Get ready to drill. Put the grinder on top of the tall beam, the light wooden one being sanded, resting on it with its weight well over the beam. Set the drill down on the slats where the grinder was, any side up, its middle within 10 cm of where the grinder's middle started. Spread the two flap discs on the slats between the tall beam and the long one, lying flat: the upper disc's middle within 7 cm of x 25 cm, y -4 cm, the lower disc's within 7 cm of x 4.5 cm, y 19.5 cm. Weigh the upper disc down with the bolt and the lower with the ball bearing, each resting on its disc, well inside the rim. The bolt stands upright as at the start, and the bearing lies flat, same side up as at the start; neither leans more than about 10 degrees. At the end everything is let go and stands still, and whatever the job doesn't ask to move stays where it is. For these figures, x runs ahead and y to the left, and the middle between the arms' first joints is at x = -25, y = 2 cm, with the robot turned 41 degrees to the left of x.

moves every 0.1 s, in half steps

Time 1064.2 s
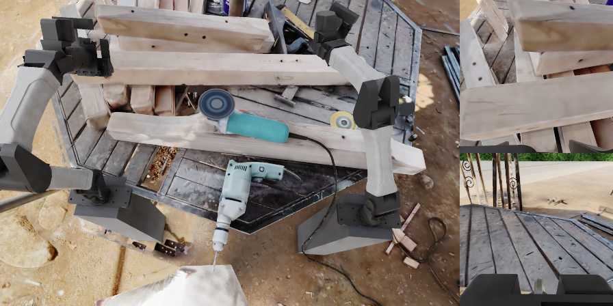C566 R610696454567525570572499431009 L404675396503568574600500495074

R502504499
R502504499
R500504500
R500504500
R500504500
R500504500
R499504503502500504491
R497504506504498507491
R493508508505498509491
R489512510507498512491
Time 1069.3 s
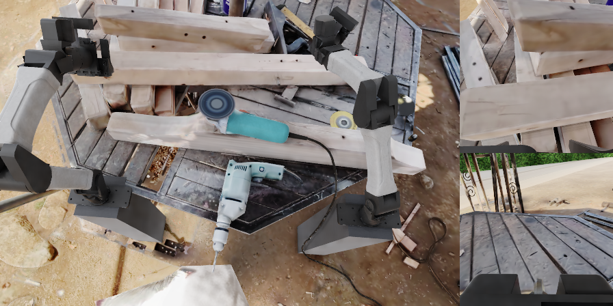C566 R610699455567523571571508430009 L404675396503568574600500495074

R498530496490496498491
R498530496490496498491
R495530496490496498491
R495530496490496498491
R495530496490496498491
R498530496490496498491
R498530496490496498491
R498528496490496498491
R497518495491496500491
R497504495494496501491
R497494495496496502491
R497482495499496503491
R497482495
R495484496
R505482502503496501491
R518482509505494502491
R524484515507494501491
R534484521510494502491
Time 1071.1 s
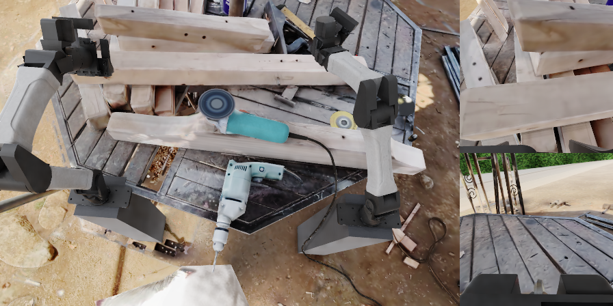C566 R611699456567521571571509430009 L404675396503568574600500495074

R537486523508494503491
R536486526510494502491
R523482522508496503491
R512466514510498502491
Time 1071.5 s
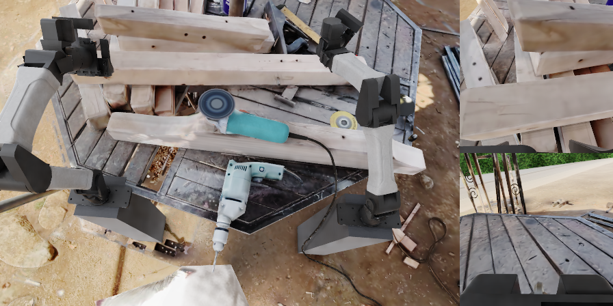C566 R615702458565521573572510432009 L404675396503568574600500495074

R507466510509498500491
R505472509509498500491
R506478508509500500491
R506484508508500503491
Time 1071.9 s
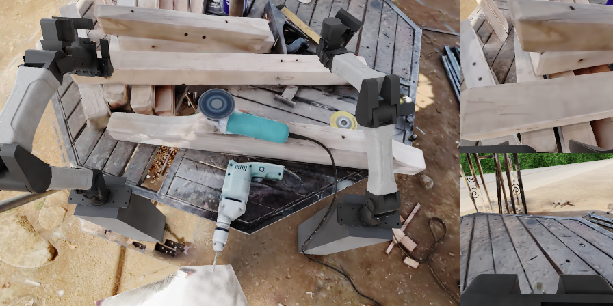C566 R615702459565521573573510432009 L404675396503568574600500495074

R506490508508500503491
R507492505508500503491
R505498506508500503491
R505502506505500502491
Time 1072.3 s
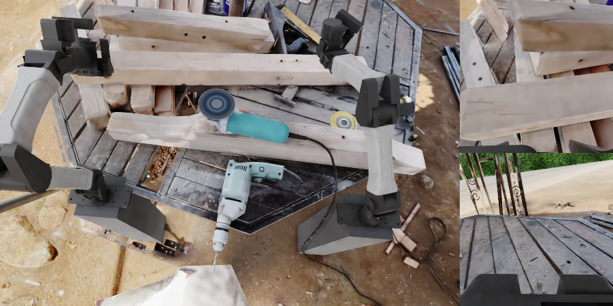C566 R616702459565519574573511433009 L404675396503568574600500495074

R505504504
R504504503
R504504503
R504504503
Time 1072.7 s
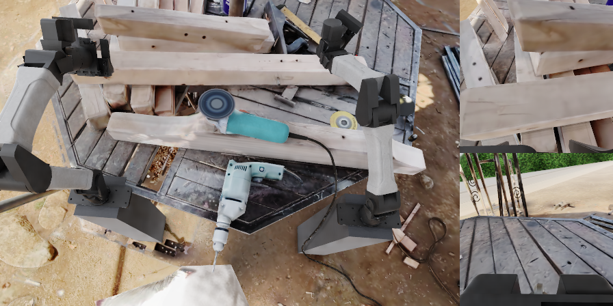C566 R616702459565519574573512433009 L404675396503568574600500495074

R504504503
R503502501
R503504501
hold
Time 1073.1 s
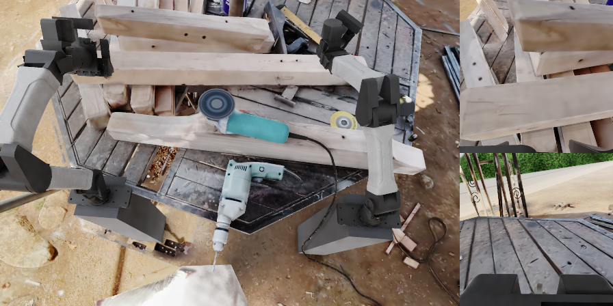C566 R616702459565518574573512433009 L404675396503568574600500495074

hold
hold
R495504496
R491504491496500502491
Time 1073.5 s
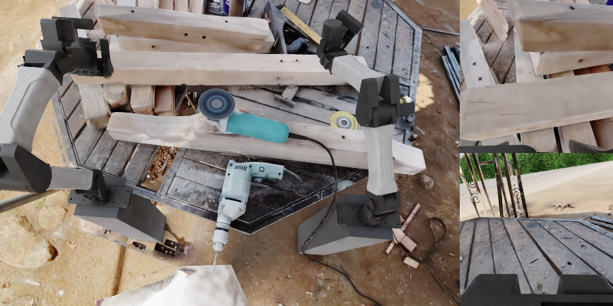C566 R616702459565518574573513433009 L404675396503568574600500495074

R486504487
R482504482493500504491
R482506478491500505491
R480506474488498504491
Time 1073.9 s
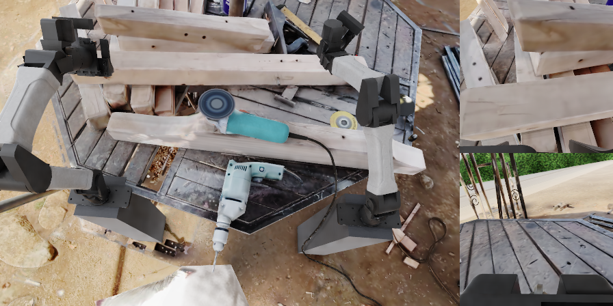C566 R617702459566517573571515432009 L404675396503568574600500495074

R478506475488498502491
R473506474485496501491
R468508469482494500491
R468506469481494499491
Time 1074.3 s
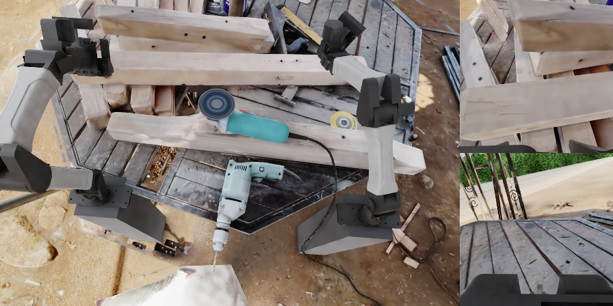C566 R617703458567518572570518431009 L404675396503568574600500495074

R467506472481494499491
R466506475480494497491
R466506475480494497491
R466506475480492497491
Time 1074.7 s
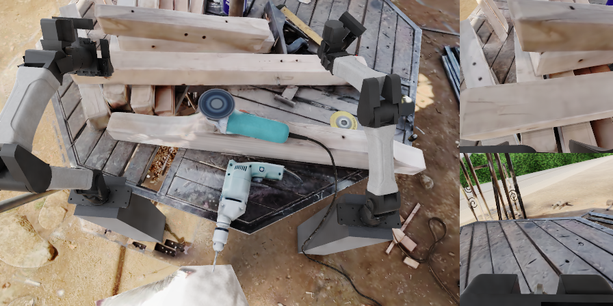C566 R617703458567518572570518431009 L404675396503568574600500495074

R467506476479492495491
R467506476479492495491
R467506476479492495491
R467506476479492495491
R467506476479492495491
R467506476479492495491
R467506476479492495491
R467506476479492495491
R467506476479492495491
R500500500500500500491
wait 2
R493500499
R492498502497496499491
R497494506493492499491
R499492507490490498491
R495492507490490498491
R494492505490490498491
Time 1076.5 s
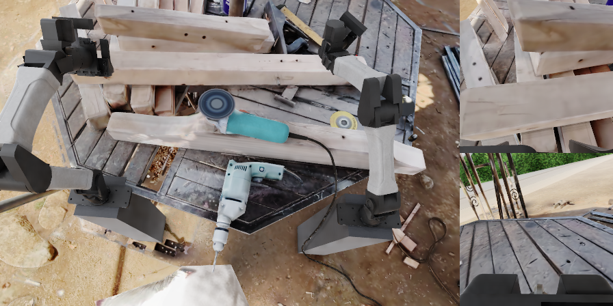C566 R617703459566519573571519432009 L404675396503568574600500495074

R493492504492492497491
R493492504492494497491
R493492504492494497491
R494492501492494497491
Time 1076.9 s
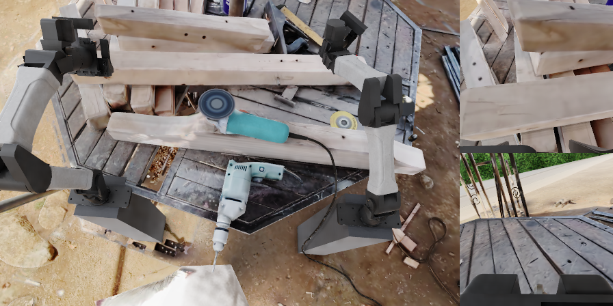C566 R617703459564520574572518433009 L404675396503568574600500495074

R496492500494496497491
R499492498
R501492497
R501492497
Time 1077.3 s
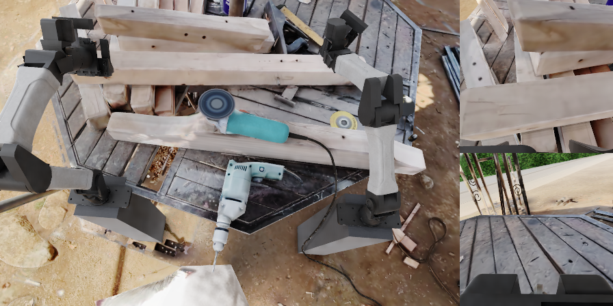C566 R617703460563521575573516434009 L404675396503568574600500495074

R501492497
R501492497
R501492497
R501492497
R501492497
R501492497
R501492497
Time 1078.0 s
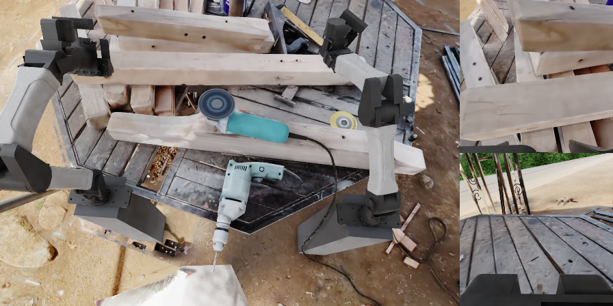C566 R617703460563522575573515434009 L404675396503568574600500495074

R502492499
R500492500
R502492499
R502492499
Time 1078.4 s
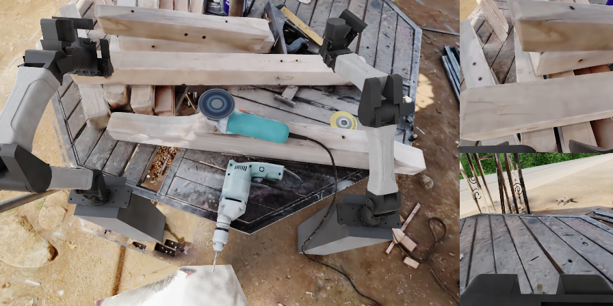C566 R617703459563522575574514434009 L404675396503568574600500495074

R502494499
R503494501
R502494499
R503494501
R503494501
R498492501
R494492501502500499491
R490490498501498497491
R487490500500498496491
R486490498
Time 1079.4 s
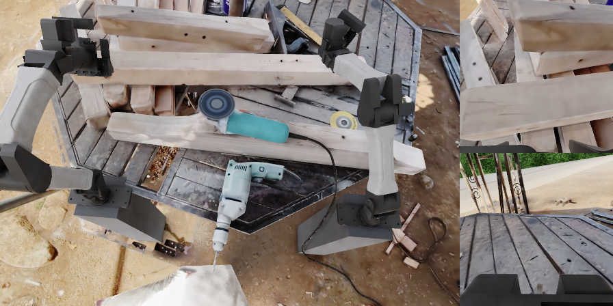C566 R616703459563522574574513433009 L404675396503568574600500495074

R483490498500498496491
R483490498500498496491
R483490498500498496491
R485490497500498496491
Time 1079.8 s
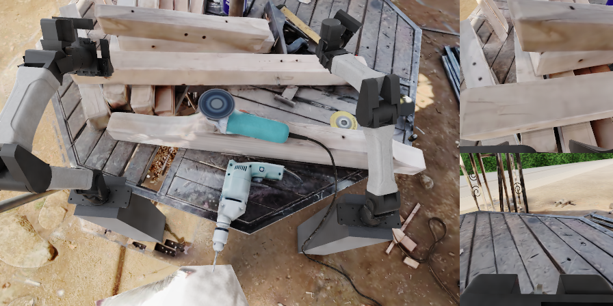C566 R614703458564521574574509434009 L404675396503568574600500495074

R485490497500498496491
R488490499
R494490501
R496490502
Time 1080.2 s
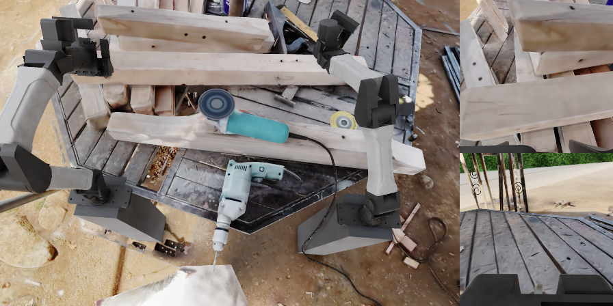C566 R612703457564521574575506434009 L404675396503568574600500495074

R497490504
R497490504
R497490504
R497492504
R497490504
R497490504
R499492503
R499492503
R499492503
R499492503
R496492500502500499491
R493492499
R492492497501500497491
R491492496501502497491
R497492495500504496491
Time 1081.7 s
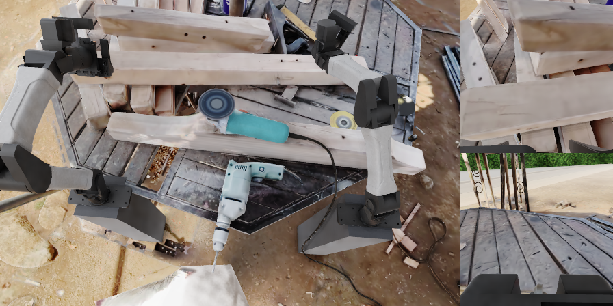C566 R611703457563521575576503435009 L404675396503568574600500495074

R503492494500506496491
R511492494501508497491
R519492492501508497491
R523492492501510497491
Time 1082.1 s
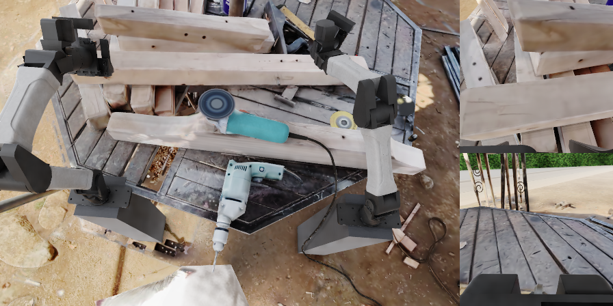C566 R610703457563521574576502435009 L404675396503568574600500495074

R529492491500512496491
R534492491500512496491
R537494492500512496491
R535494493500512496491
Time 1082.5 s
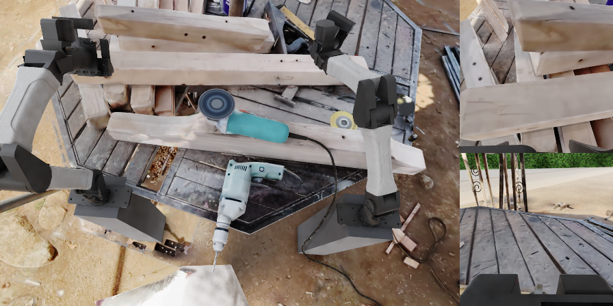C566 R610702456564520574575501434009 L404675396503568574600500495074

R539494493500512496491
R545494495498512496491
R549494495498512496491
R554494494498512496491
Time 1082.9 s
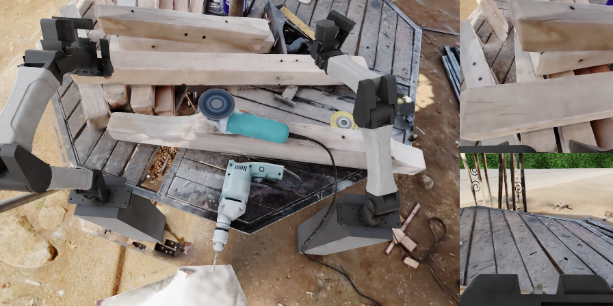C566 R611702456565520573575500434009 L404675396503568574600500495074

R556494495498512496491
R554494494499512498491
R550494496499512498491
R547494496499510498491
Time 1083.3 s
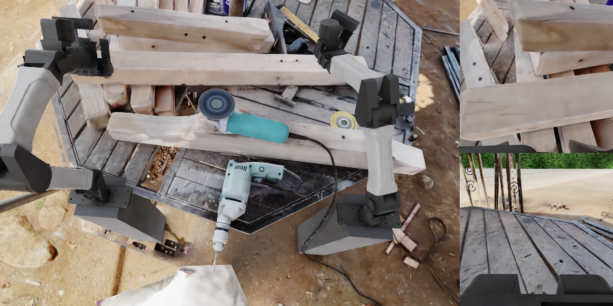C566 R615702456567520572573499432009 L404675396503568574600500495074

R547494496499510498491
R543494496499510498491
R538494496499508498491
R534494496499508498491
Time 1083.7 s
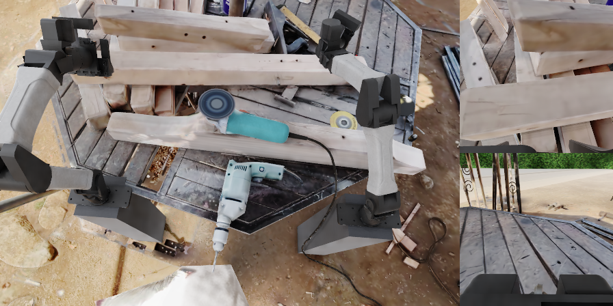C566 R617702456567520571573498431009 L404675396503568574600500495074

R531494495499508498491
R532494497499508498491
R532494497499508498491
R529494496499508498491
R523494497501506497491
R512494496
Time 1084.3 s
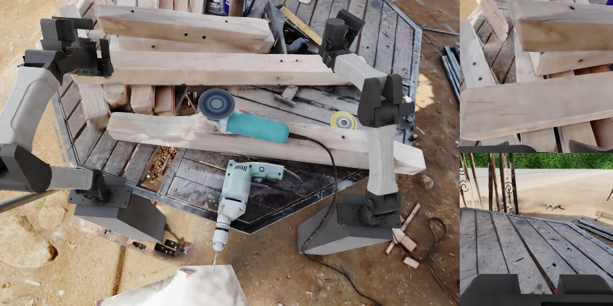C566 R621702456569520569571498430009 L404675396503568574600500495074

R503494496
R498494496
R496494497
R496496497
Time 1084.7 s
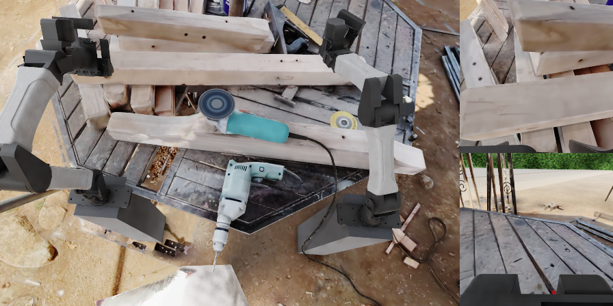C566 R621702456570520569570497429009 L404675396503568574600500495074

R497496499
R496496500
R496496500
R494494501
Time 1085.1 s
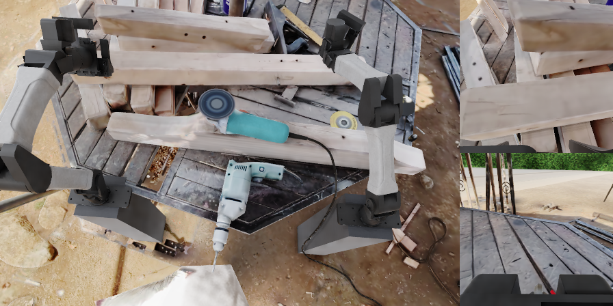C566 R622703455570520568570497429009 L404675396503568574600500495074

R494494501
R495494503
R496494502
R498494501504500503491
R497492499505502504491
R497492499507504505491
R497490499507506505491
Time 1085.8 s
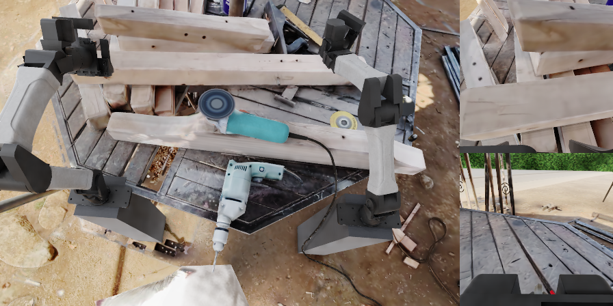C566 R622702455571519568569497428009 L404675396503568574600500495074

R495490498510506506491
R495488498510506506491
R492488497510506506491
R490490498511506508491
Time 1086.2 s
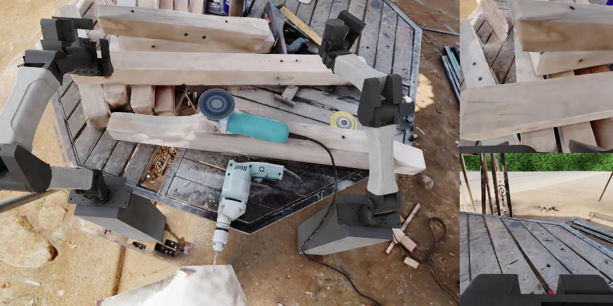C566 R622702454573518566567499426009 L404675396503568574600500495074

R490490498511506508491
R489492497511506508491
R489492497510506506491
R488492495510506506491
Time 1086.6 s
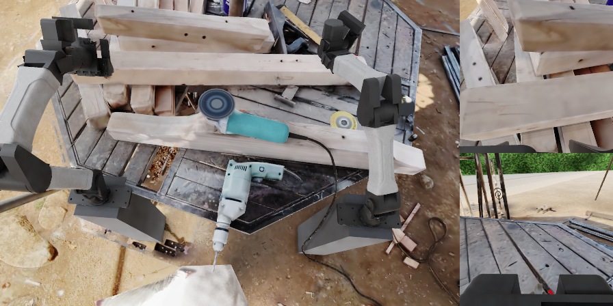C566 R622702454575517564564502423009 L404675396503568574600500495074

R488494495510506506491
R488494495510508506491
R490494494510508506491
R490494494508508507491
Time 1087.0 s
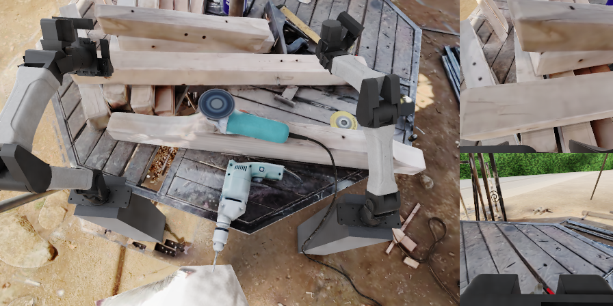C566 R621701452578516561561505421009 L404675396503568574600500495074

R493498495505504504491
R495500496499502503491
R498500496
R498502496494500501491
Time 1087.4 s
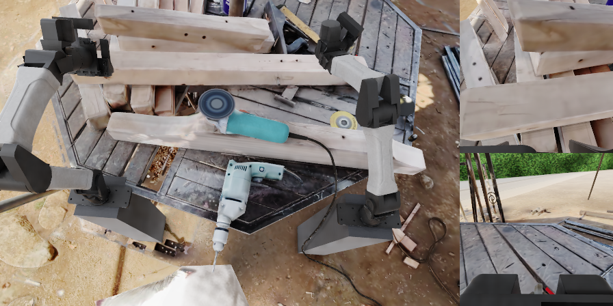C566 R621701452579516560560505420009 L404675396503568574600500495074

R504502500
R510500502
R516498505
R520498508
R525498509
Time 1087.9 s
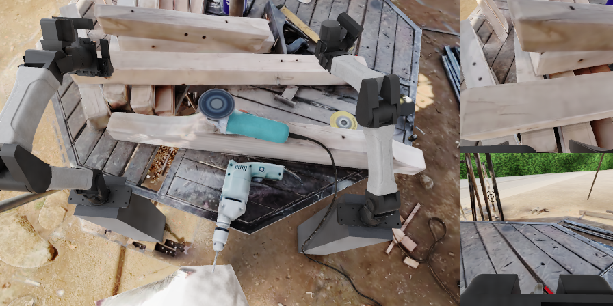C566 R621702451579516560560504420009 L404675396503568574600500495074

R532498510500496504491
R535498511
R533498512
R528494510
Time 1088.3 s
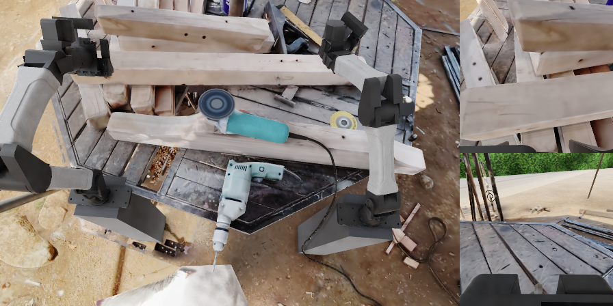C566 R625702452578517560560505420009 L403675396503568574600500495074

R523494510
R523494510
R523494510500498504491
R521494509
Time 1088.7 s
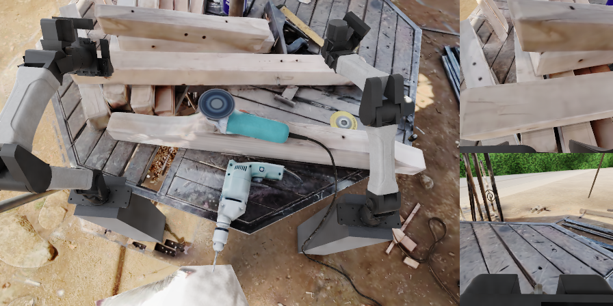C566 R627703453578518560560505420009 L404675396503568574600500495074

R518494509
R515494508
R513494507
R513494507
R513494507
R513494507
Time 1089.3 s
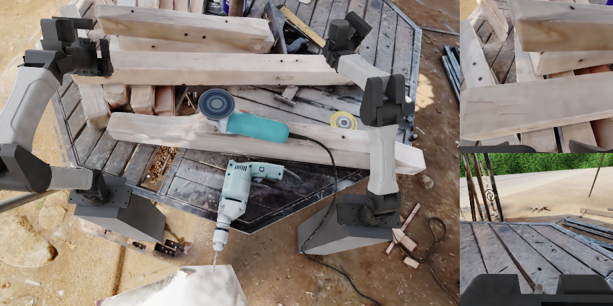C566 R628703453578518560560505420009 L404675396503568574600500495074

R509492504
R502494504
R495496503
R492496502
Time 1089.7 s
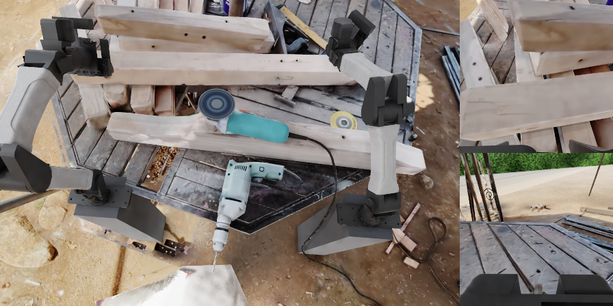C566 R630702453578519560560505420009 L404675396503568574600500495074

R492496502
R494498501
R492498502
R494498501
R494498501
R496498500
hold
R498498501504500500491
R496498502506500503491
R494498501509502504491
R492498502510502506491
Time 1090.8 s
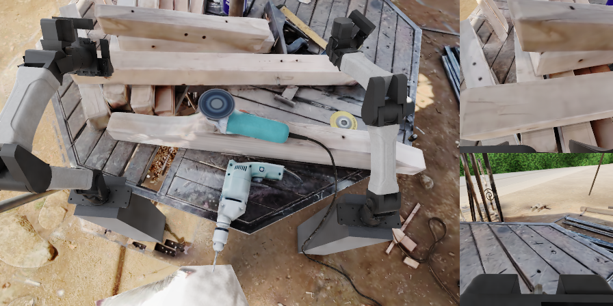C566 R630702454578519560560506420009 L404675396503568574600500495074

R489498501510502506491
R488498502512502505491
R483498498508502503491
R479498495504502500491
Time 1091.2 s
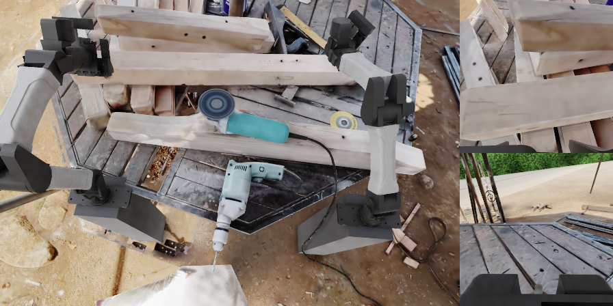C566 R629702454577519560560509420009 L404675396503568574600500495074

R476498492
R474498489501504497491
R483500489498504496491
R490502489497504495491
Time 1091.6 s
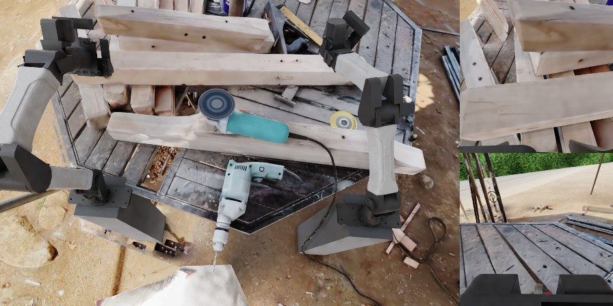C566 R624702453577518561560509421009 L404675396503568574600500495074

R502504490495502494491
R509506491492502493491
R514506493491500496491
R520506494491500496491
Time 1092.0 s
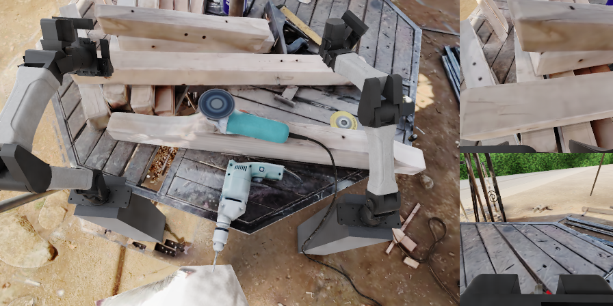C566 R624701453577518561560508421009 L403675396503568574600500495074

R523508497494500497491
R529508499
R537508501496500500491
R540508504
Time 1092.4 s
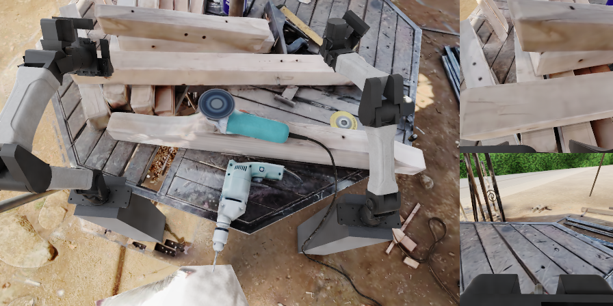C566 R626702453578518560560507420009 L403675396503568574600500495074

R540506504
R534506505
R525506505498498501491
R522506504
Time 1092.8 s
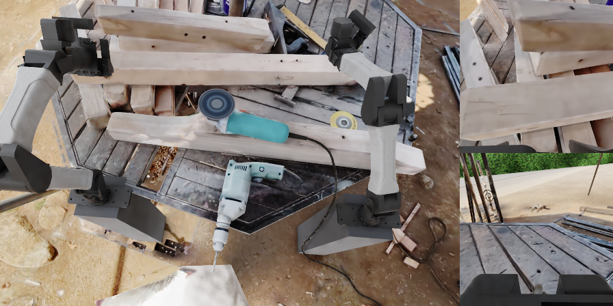C566 R630702453578519560559507420009 L403675396503568574600500495074

R523504506
R523504506499498503491
R522504504
R518502504
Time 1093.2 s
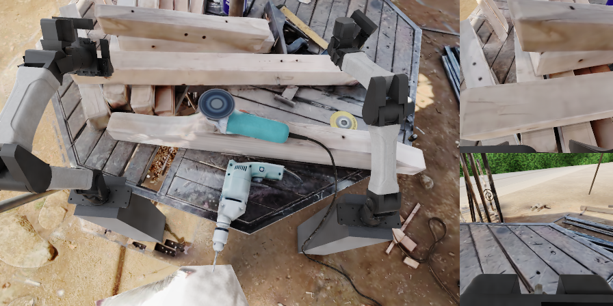C566 R631702454578520560560507420009 L403675396503568574600500495074

R513502502
R512502501
R513502502
R512502501
R512502501
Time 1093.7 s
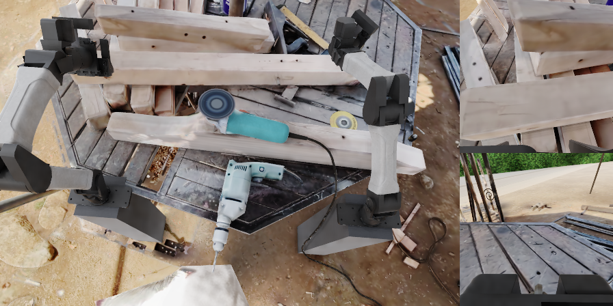C566 R632702454577520560560507421009 L403675396503568574600500495074

R509502500
R506500499
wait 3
R499498498502502499491
R499498498504502500491
R497496499505502502491
R496496500508504503491
R490494498508504503491
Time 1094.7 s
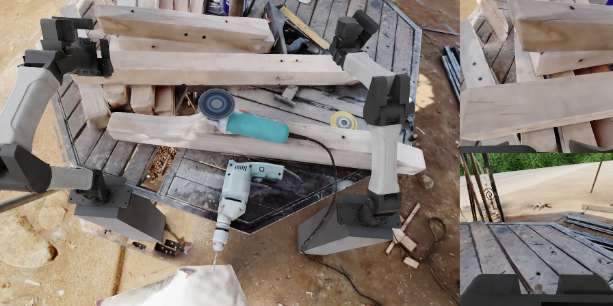C566 R633702454577520561560508421009 L403675396503568574600500495074

R485494497507504501491
R478494493506504499491
R471494493504504498491
R468494490503504496491
